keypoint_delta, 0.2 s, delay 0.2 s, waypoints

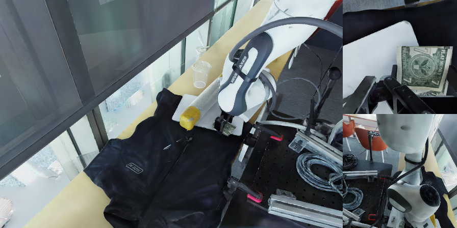R 218 702 651, 2 100 3, -65 4 -76, 70. Camera 747, 0 69 72, 100 0 0

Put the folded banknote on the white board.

R496499513475502468526499529
